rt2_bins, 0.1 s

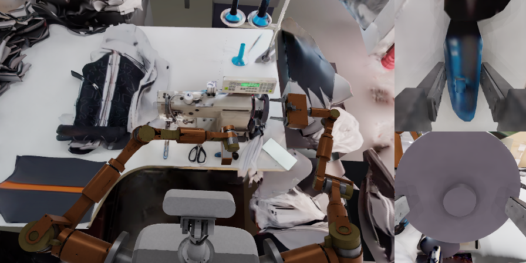R 617 -329 184, 4 100 0, 100 -4 5, 84. L 446 -126 18, 0 -5 -100, -100 -3 0, 26. Camera -5 9 1235, 42 0 -91, 5 -100 2

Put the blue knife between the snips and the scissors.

0 128 128 128 128 128 128 0 128 130 131 128 128 115 226
